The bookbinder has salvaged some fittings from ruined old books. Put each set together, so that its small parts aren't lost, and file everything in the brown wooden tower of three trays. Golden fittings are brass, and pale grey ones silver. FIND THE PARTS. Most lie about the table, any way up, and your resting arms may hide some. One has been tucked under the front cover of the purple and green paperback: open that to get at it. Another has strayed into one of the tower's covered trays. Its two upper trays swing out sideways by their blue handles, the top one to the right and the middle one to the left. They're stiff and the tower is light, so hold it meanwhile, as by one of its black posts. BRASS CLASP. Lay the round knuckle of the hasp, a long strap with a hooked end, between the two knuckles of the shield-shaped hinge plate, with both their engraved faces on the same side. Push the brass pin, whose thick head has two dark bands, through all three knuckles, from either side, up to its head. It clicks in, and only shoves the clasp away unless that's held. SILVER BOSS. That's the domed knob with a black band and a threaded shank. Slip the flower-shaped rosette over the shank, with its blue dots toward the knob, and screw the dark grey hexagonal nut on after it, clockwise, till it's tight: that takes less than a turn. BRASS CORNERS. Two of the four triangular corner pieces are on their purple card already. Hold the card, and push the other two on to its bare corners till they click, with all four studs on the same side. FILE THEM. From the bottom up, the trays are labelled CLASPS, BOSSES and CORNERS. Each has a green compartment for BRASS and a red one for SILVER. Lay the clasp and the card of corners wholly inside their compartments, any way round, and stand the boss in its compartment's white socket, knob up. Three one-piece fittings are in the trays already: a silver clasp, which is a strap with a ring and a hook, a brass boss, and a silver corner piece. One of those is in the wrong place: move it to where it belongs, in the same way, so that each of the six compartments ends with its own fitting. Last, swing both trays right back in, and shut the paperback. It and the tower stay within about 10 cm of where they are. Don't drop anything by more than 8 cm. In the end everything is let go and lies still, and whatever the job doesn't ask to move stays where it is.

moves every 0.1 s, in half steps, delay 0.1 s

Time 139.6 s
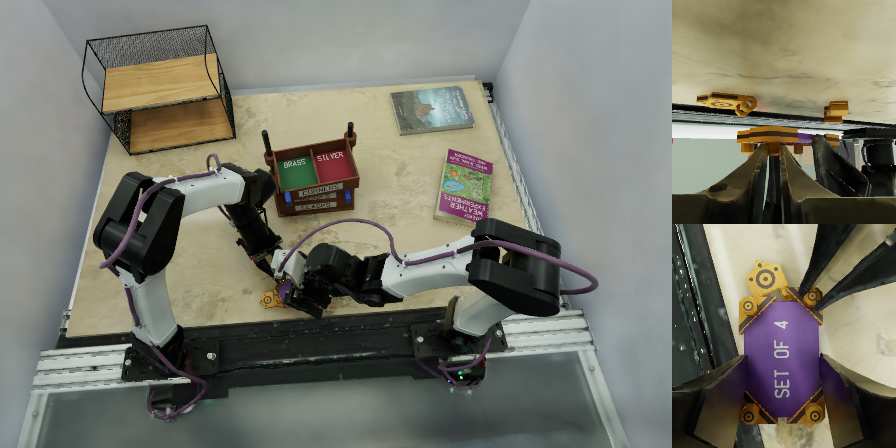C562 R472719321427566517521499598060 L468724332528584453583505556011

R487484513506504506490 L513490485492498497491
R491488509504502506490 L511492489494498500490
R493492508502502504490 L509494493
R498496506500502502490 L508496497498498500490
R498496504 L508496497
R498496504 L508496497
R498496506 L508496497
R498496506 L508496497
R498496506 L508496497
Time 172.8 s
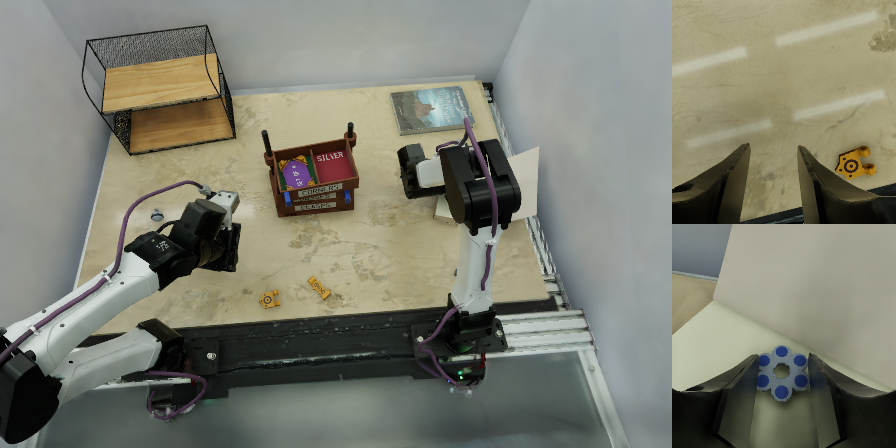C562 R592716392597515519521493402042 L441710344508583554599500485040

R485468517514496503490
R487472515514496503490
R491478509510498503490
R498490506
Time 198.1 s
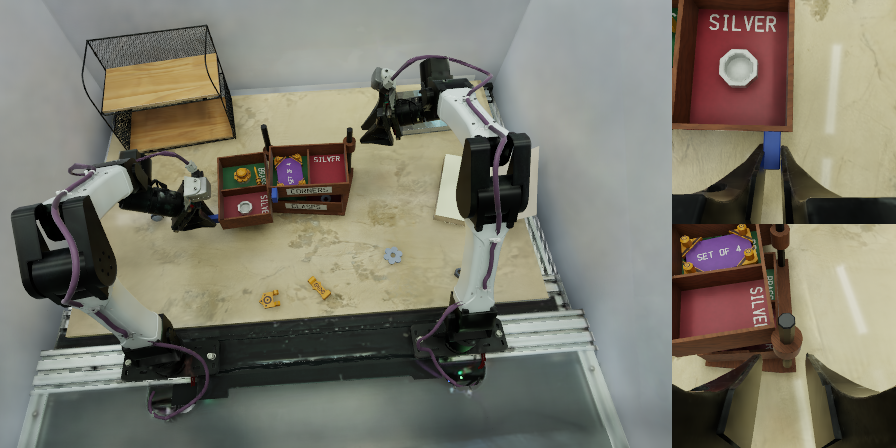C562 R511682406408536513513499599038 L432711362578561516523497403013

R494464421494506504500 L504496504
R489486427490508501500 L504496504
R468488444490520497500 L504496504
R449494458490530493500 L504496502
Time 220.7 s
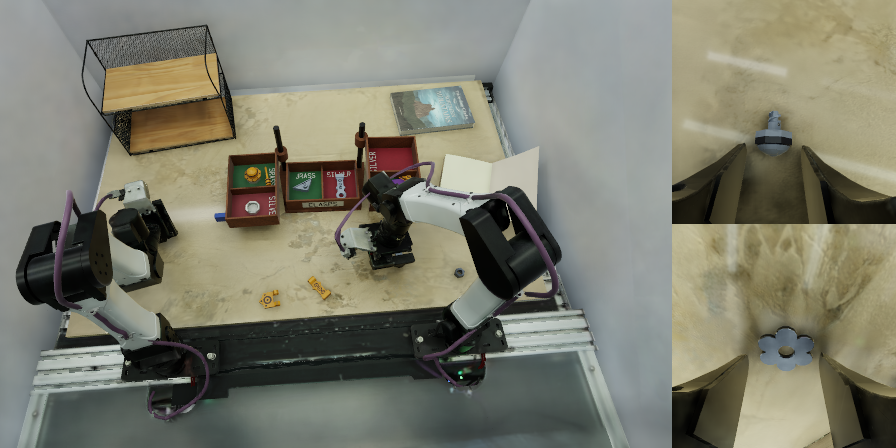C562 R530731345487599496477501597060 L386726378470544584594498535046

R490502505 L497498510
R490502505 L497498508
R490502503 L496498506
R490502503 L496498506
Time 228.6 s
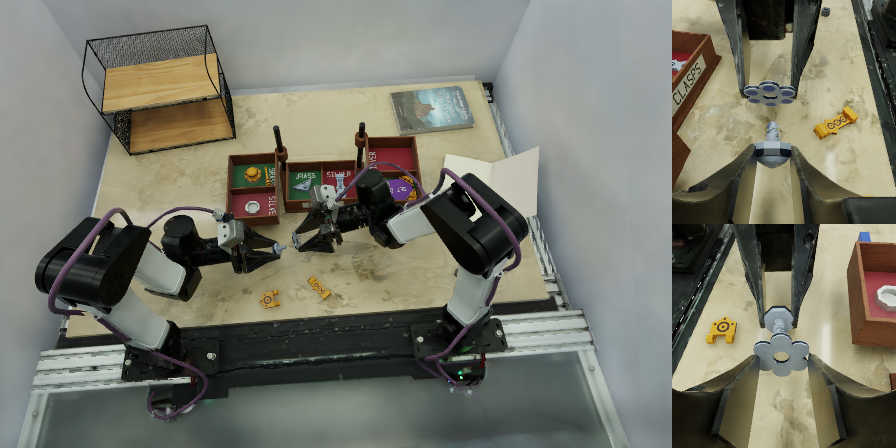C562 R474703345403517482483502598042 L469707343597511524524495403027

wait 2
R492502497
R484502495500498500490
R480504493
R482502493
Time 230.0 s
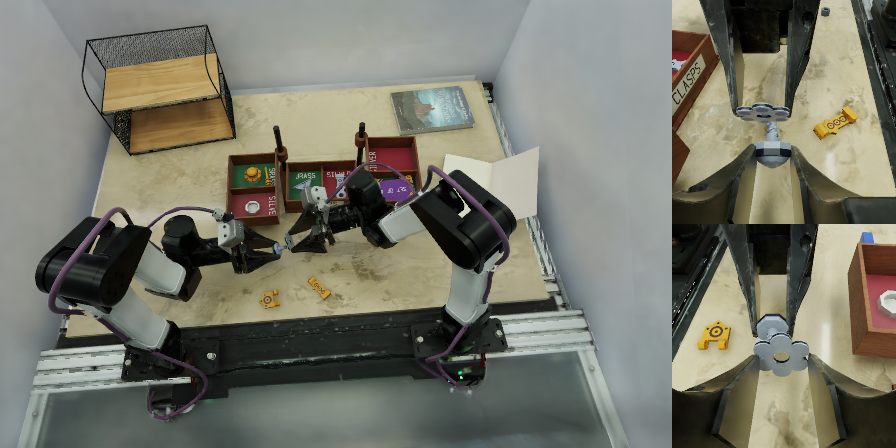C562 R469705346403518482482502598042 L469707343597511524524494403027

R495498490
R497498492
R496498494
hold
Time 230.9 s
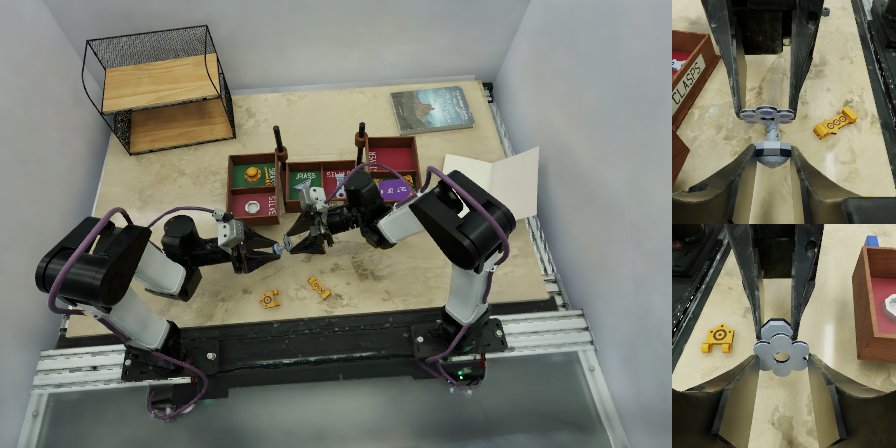C562 R468704344404518480481503598042 L469707343597511524524494403027

R493502483
R497502490
R498502494
R500502494
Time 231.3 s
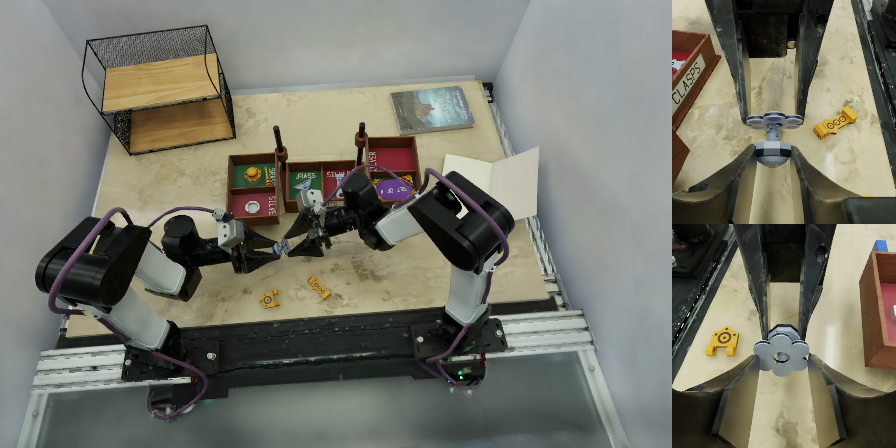C562 R467704343404518479479503598042 L469707343597511524524494403027

R500502494
R496504498500500498490
R492506501500504496490
R492506501
R494506502
R498504502
hold
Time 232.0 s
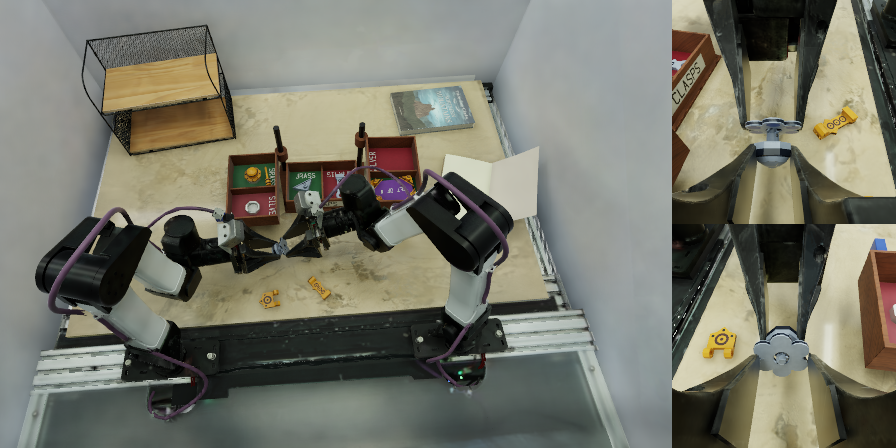C562 R466705343404519481481502598042 L469707343597511524524494403027

hold
hold
R496504502
R490506499
R486508499
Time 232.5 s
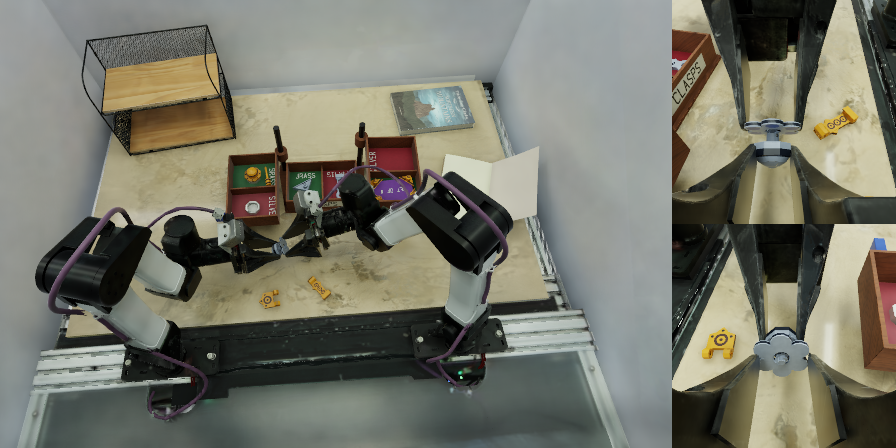C562 R466705343404519481481503598042 L469707343597511524525494403027

R484508497
R490506499
R494502502
R498498504502500502514
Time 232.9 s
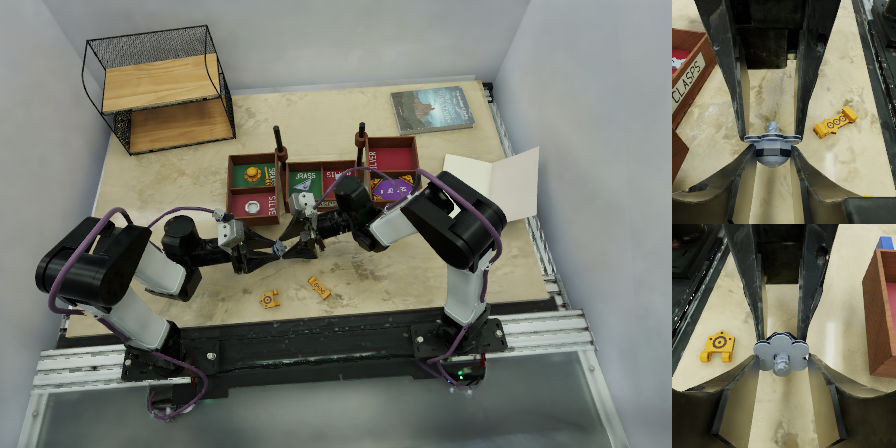C562 R464706342404520480480503598042 L469708343596511524525494403027

R498498504502500502512
R498498504502500502512
hold
R500496502
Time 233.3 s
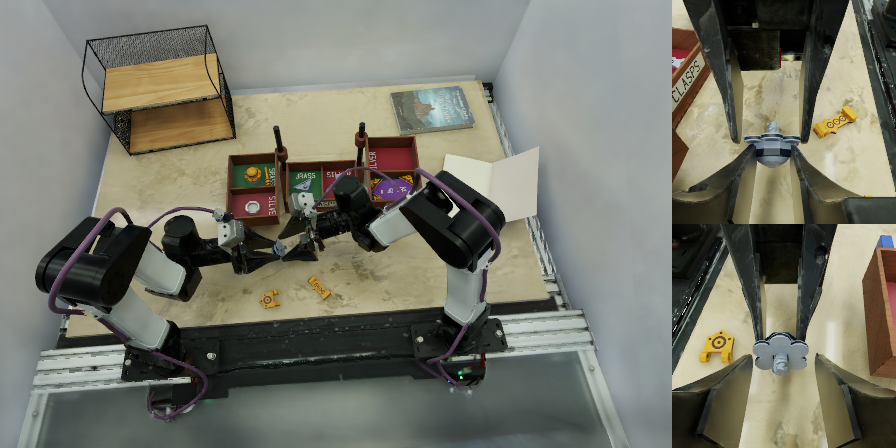C562 R464707343404520480480503598053 L469708343596511524525494403027

R500496502
hold
R524492504500502500500
R549486510500502498500
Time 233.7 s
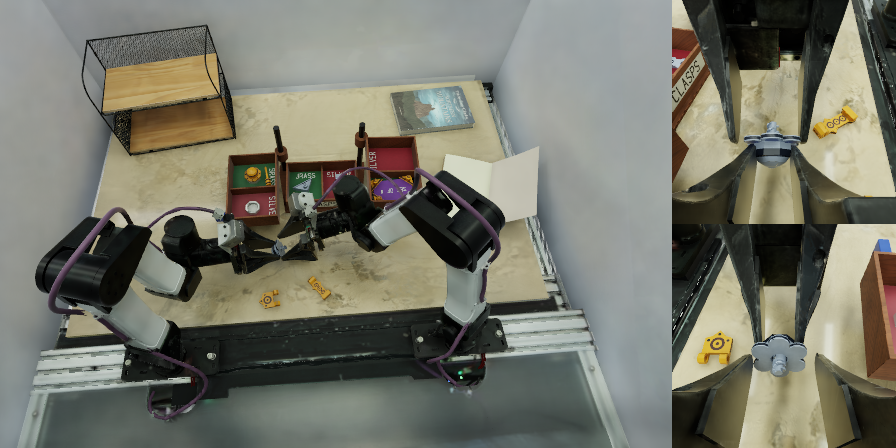C562 R464706343404519480480502598053 L469708343596511524525494403027

R576486508505508492500
R596486501507512486500
R605498488512518479500 L501496488500510500490
R606514480514522471500 L504496476502518502490
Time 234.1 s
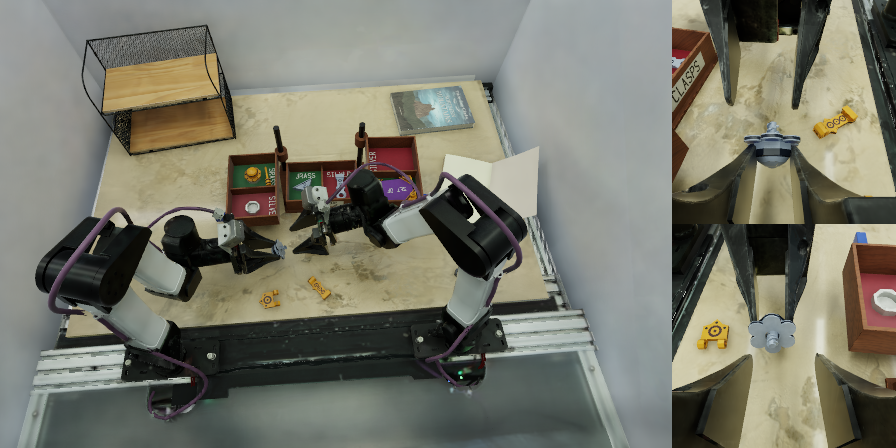C562 R473701346403522487487498599053 L469708343596511524525494403028

R612534480515530465500 L505494464502526502490
R616546482513534459500 L507488460504532502490
R589548486506526466500 L506490470504526500490
R591552489507524462500 L505492482502518500490
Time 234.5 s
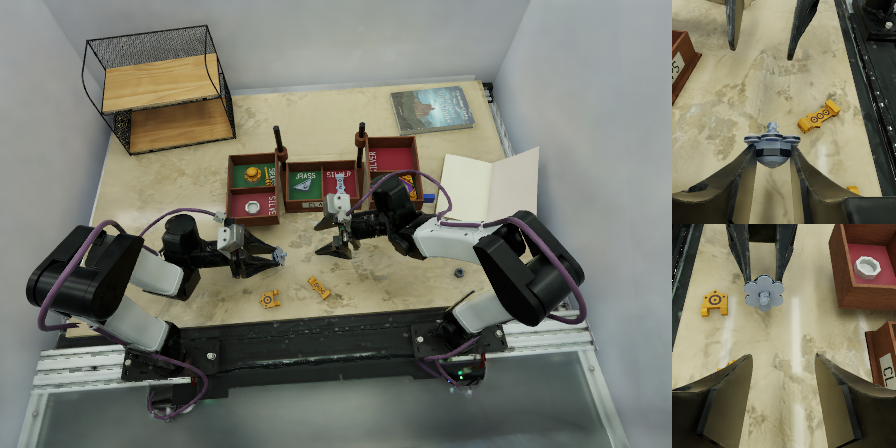C562 R486701344405532504500488599053 L470707338598513514515494401028

R597556487505524458500 L503496490500512498490
R587554484503520462500 L502494496502508498490
R594548481503518460500 L502490498504508498490
R600554479501518456500 L502490500504506498490
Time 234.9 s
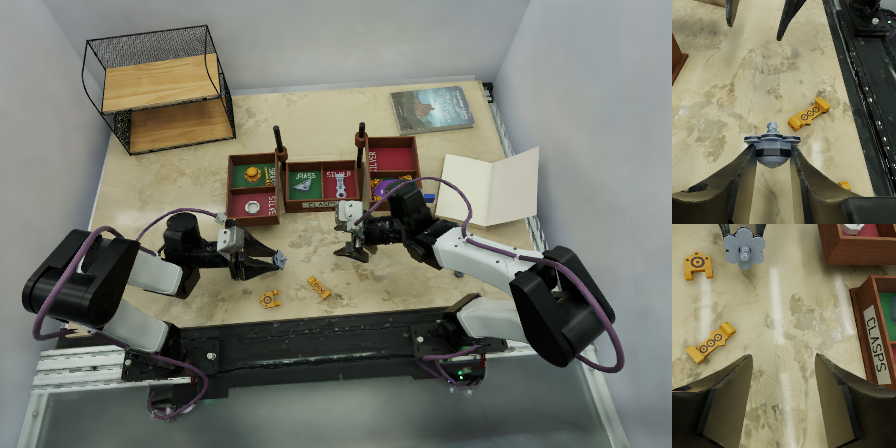C562 R495702345411543515507481598053 L470708336599513511512493401028

R590556478497516460500 L502490502504506498490
R598552475499514456500 L502490502
R604554473497512452500 L502494502
R592552475495510458500
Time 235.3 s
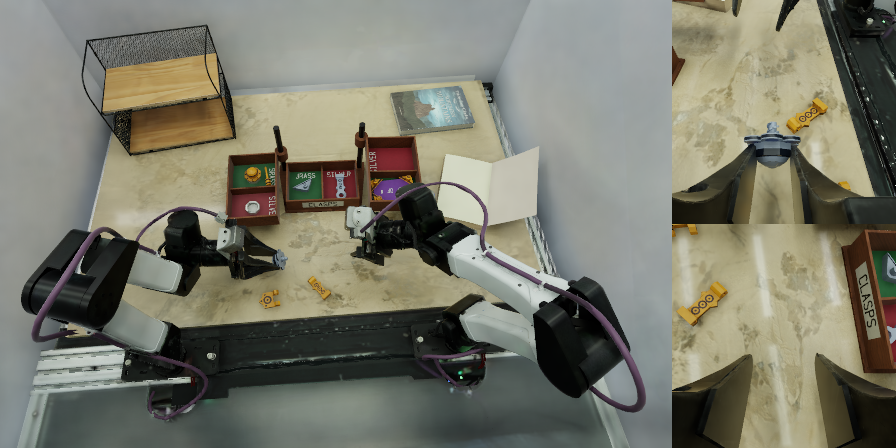C562 R506706344420556523512476596053 L470707336599512508509494401028

R598544475497508456500
R600538475497504454500
R588528478497504460500
R592522479495500460491
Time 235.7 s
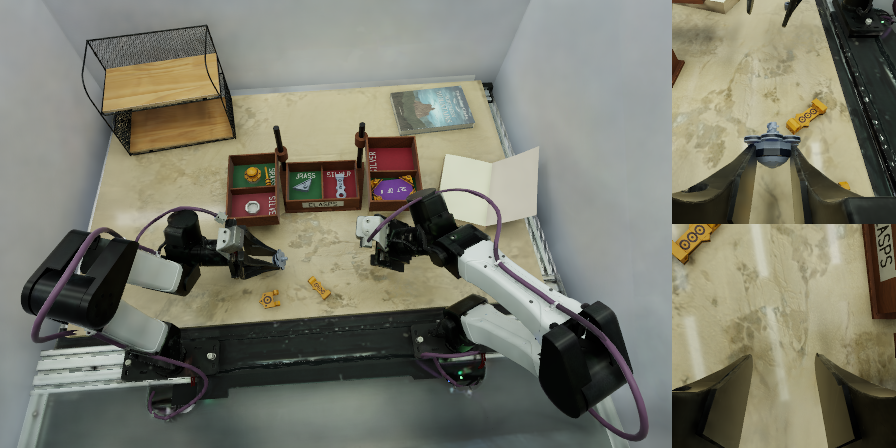C562 R518711343433569528512474596053 L470707336599512508509494401028

R596522475493496457491
R586522476493496461494
R590522472489492459494
R595522467487488457495
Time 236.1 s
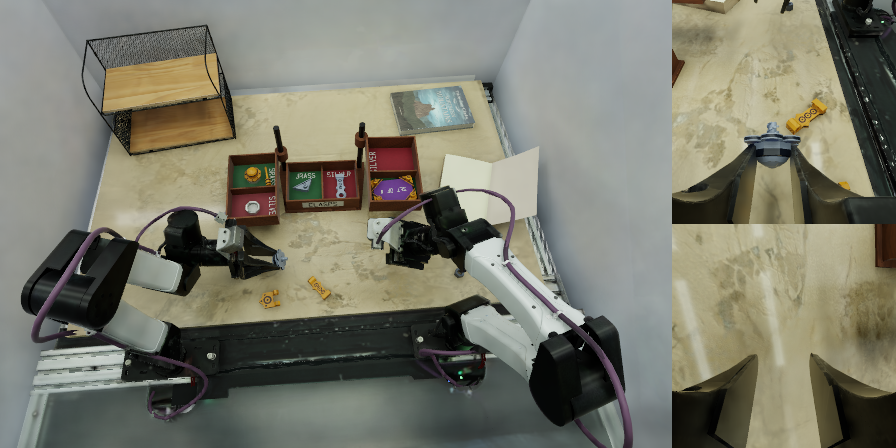C562 R529713343445579527508473596043 L470707336599512508509494401028

R586518470487490463500
R589520466483486463500
R591522461479482462500
R581518464478484466500
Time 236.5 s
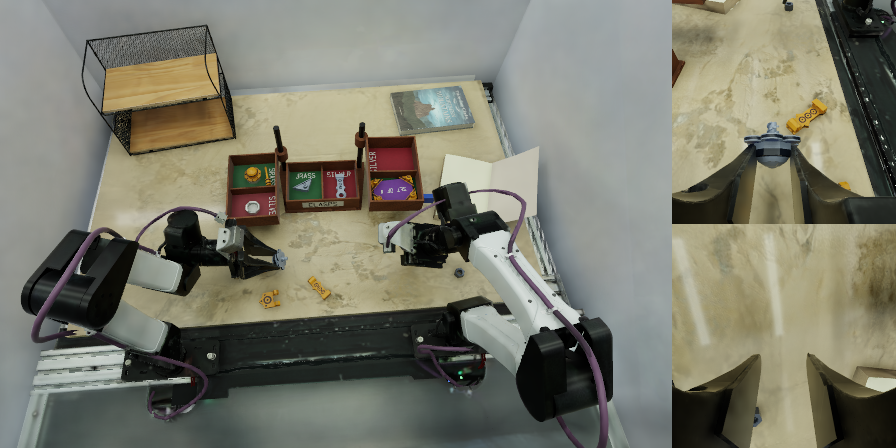C562 R542715342459588523503476597039 L470707336599512508509494401028

R583516462476480468500
R577514459476478470500
R577514461474478472500
R553510462478480478500
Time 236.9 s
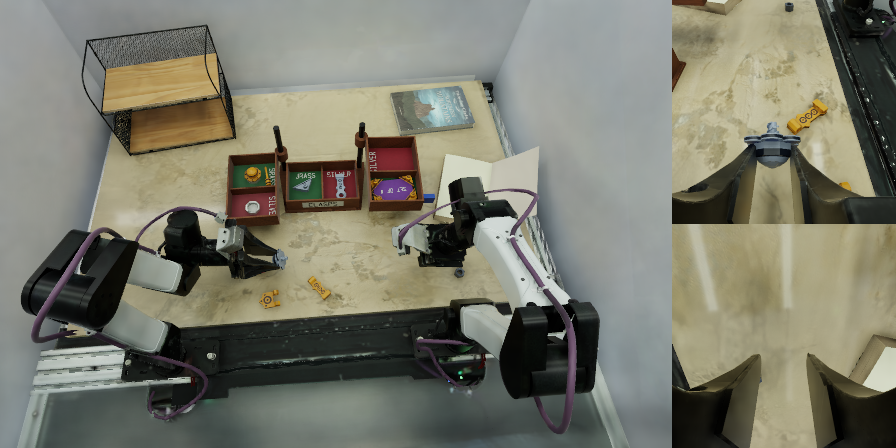C562 R554718341471594515495483598039 L470707336599512508509495401028

R543508463479482482500
R539504463481484487500
R541504465481488487500
R537504465481488489500
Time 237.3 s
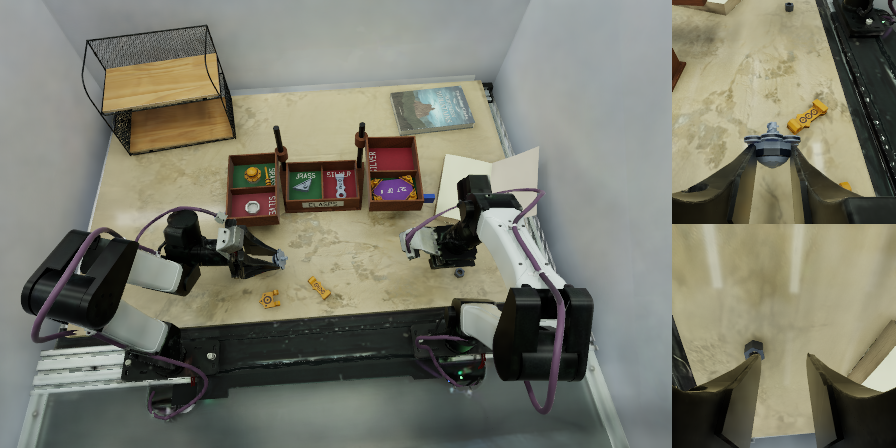C562 R560719340477597510489487599039 L470707336599512508509495401028

R529504466481488491500
R525504464481490491500
R525504466480490493500
R523502466482492493500
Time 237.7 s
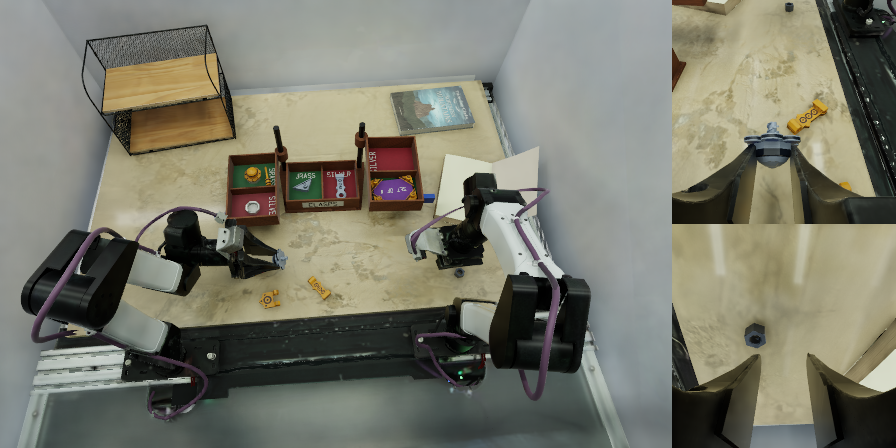C562 R564719340482598506485491598039 L470707336599512508509495401028

R523502466482492495500
R515500465484494495500
R509500465484494497500
R502500466486496499500
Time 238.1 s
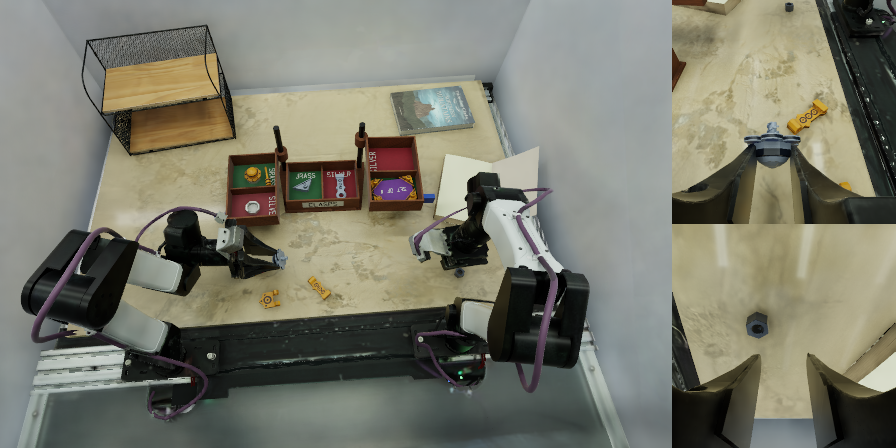C562 R567720340484599505483493598039 L470707336599512508509495401028

R500500466486496501500
R500500466486498501500
R500500466486498501500
R500500468486498501500
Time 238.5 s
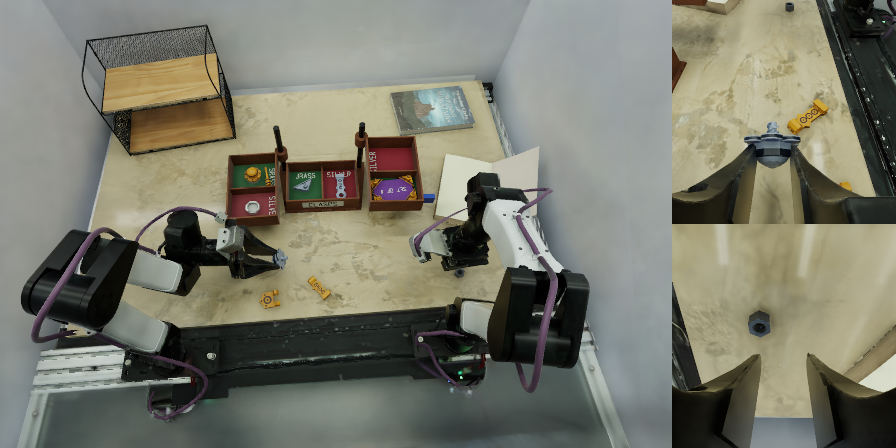C562 R567720338484599503482494598039 L470707336599512508509495401028

R500500474490498501500
R499498484494500500500
R501498492
hold
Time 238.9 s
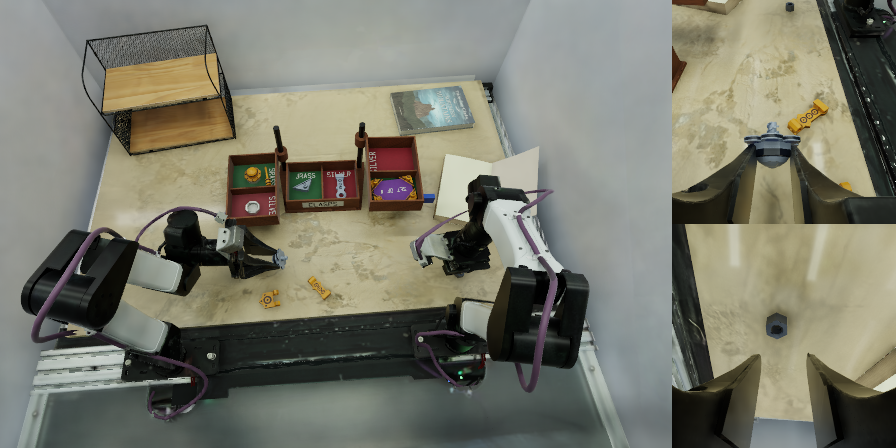C562 R567720335484599498481499598039 L470707336599512509509495401028

hold
hold
hold
hold
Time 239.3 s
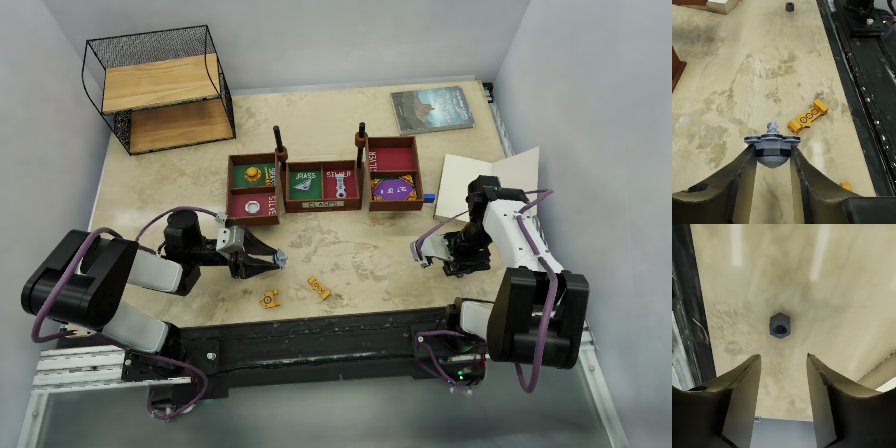C562 R567719335484599498481499598039 L470707336599512509509495401028

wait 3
R500516500500498500500
R500532498500496498500
R498532498
R499542492
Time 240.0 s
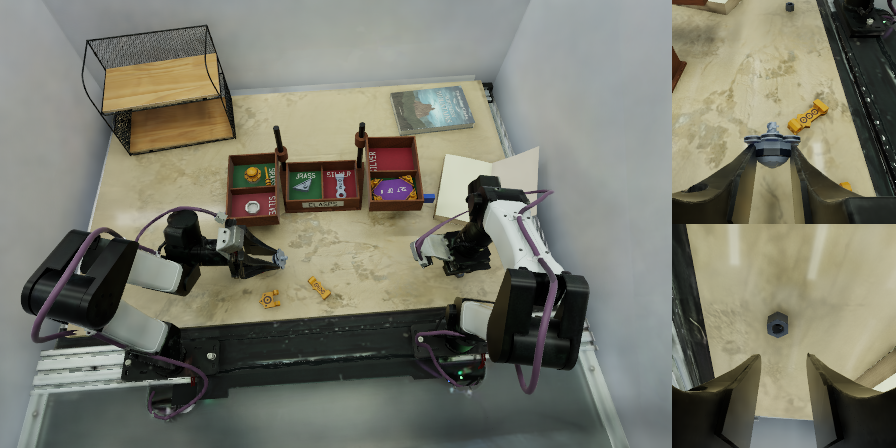C562 R567721336485599500481497598039 L470707336599512509509495401028

R499544490
R499544488494498500500
R499542488494498500500
R497536492
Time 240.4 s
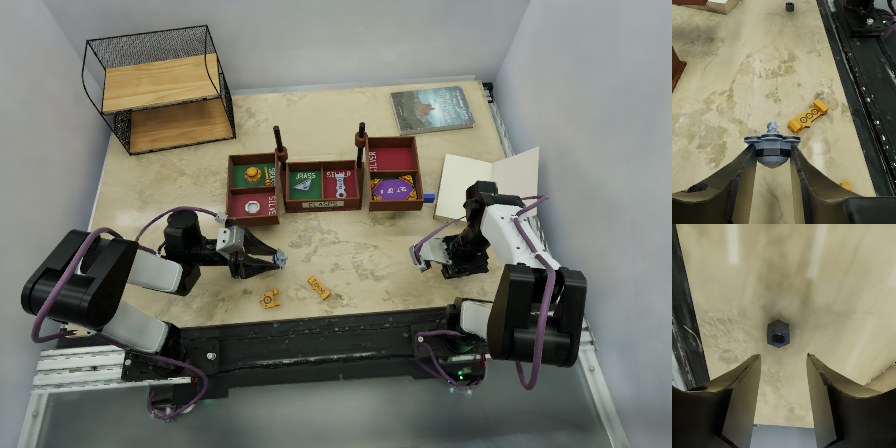C562 R568724335486599499481498598039 L470707336599512509509495401028

R497536490
R497532490
R497530488
R497530488
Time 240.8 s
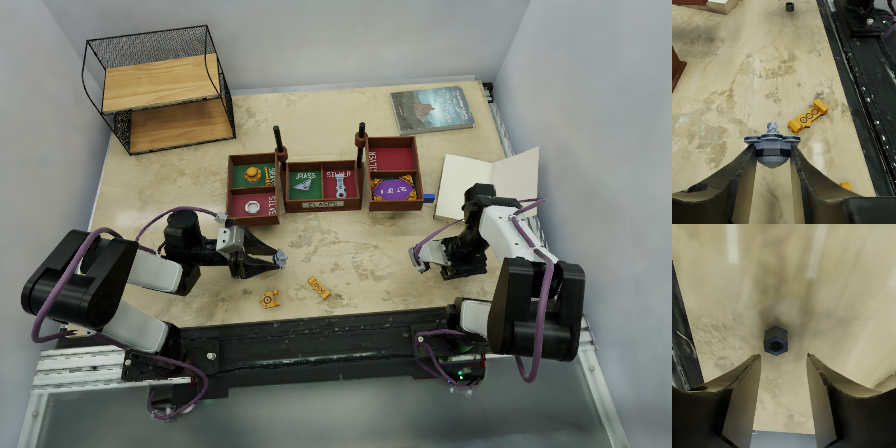C562 R568727336486599500481498598039 L470707336599512509509495401028

R495530486494498500500
R495530484494498500500
R495526484494498500500
R495522484494498502500
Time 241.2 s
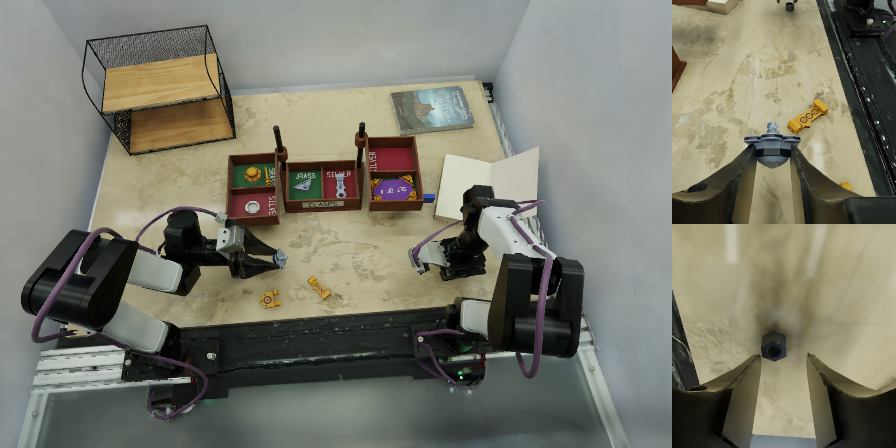C562 R568728336486599500481497598039 L470707336599512509509495401028

R495520484494498502500
R495520484494498502500
R495516486494498502500
R497508492
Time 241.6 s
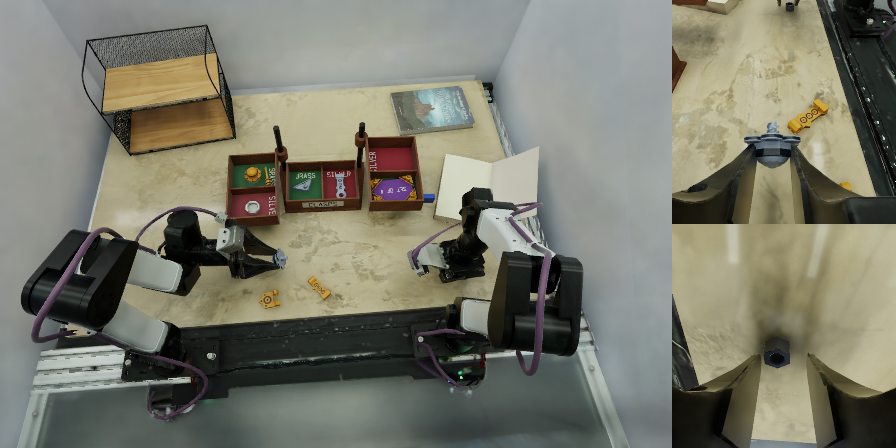C562 R568730334486599498481500598039 L470707336599512509509495401028

R498502498
hold
hold
hold
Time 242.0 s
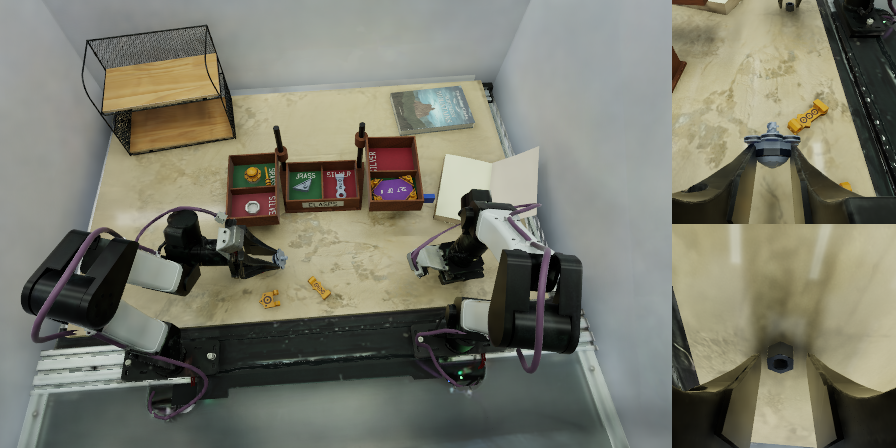C562 R567731334486599498480500598039 L470707336599512509509495401028

R498500500500500500460
R498500500500500500461
R498500500500500500475
R500500500500500500481
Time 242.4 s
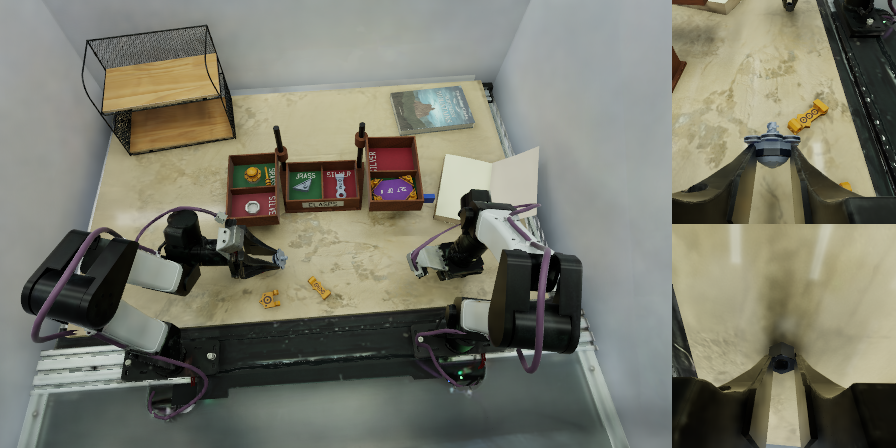C562 R567731334486599498480500598020 L470707336599512509509495401028

R500500500500500500481
R500500500500500500481
R490480499502498504490
R482458501504494506490
R456452501509486517490
R431448507514478525490
R411456508518472533490
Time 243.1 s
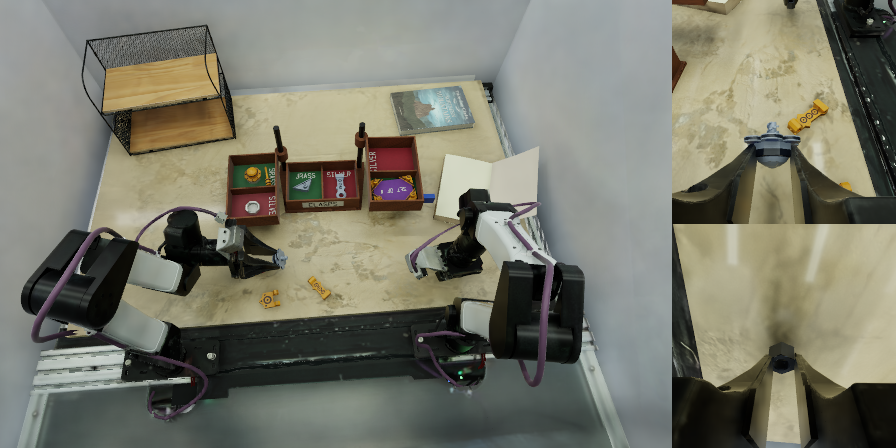C562 R563727334482598500475495597020 L470707336599512509509495401028

R399462505519470539490
R425472507514478531490
R423474504516478533490
R418478502514476533490
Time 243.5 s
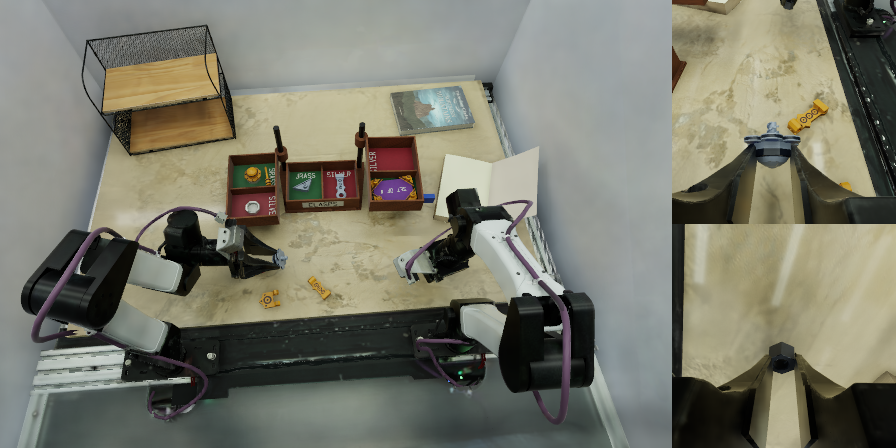C562 R552723335468595505464483592020 L470707336599512509509495401028

R430482501512480529490
R422480502514478531490
R417480508517478535490
R429482509516482529490
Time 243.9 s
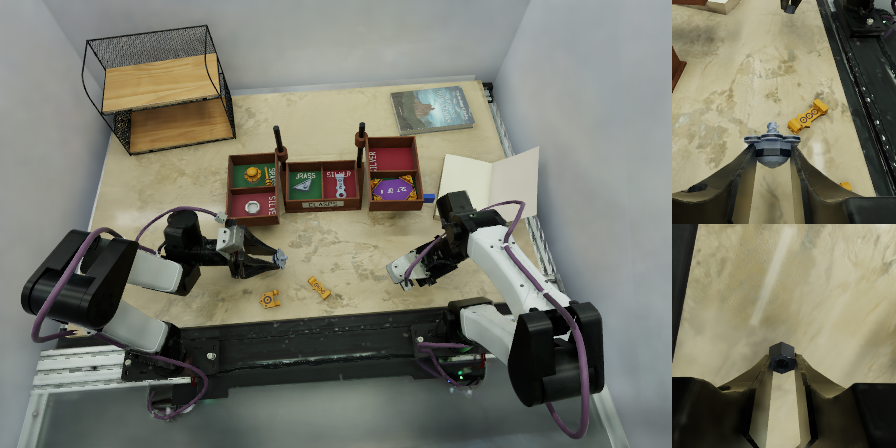C562 R542721333457590505455474585020 L470707336599512509509495401028

R421478510518480533490
R415474514517480535490
R427478511514484531490
R419476512517482535490
